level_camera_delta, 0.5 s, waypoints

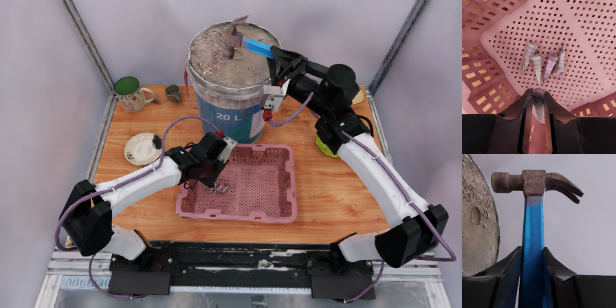R 88 480 562, -77 -14 62, 17 -99 -1, 25. L -78 849 417, 26 87 42, 80 5 -60, 14. Camera 968, -2 86 51, 100 2 0

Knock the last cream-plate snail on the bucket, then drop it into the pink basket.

R500502502500500500475 L528454532521495479518
